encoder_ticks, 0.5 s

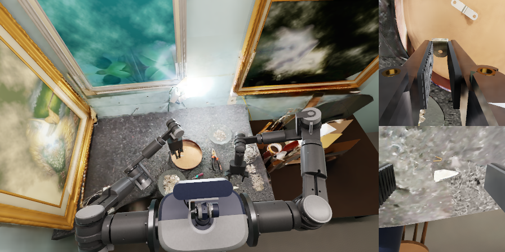R joints -3 69 -22 -100 94 73 88, 279 -262 57, -19 -7 -98, -17 -98 10, 72. L joints -129 -103 141 -79 -32 114 -76, 465 93 70, -13 -4 -99, 25 -97 1, 13. Camera -100 41 1290, 55 -3 -84, -7 -100 -1
2016,2833,1794,906,3115,2884,3051,72,582,879,3653,1152,1679,3340,1187,13

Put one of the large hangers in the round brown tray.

2007,2870,1812,999,3121,2892,2972,74,582,879,3652,1153,1679,3339,1187,10
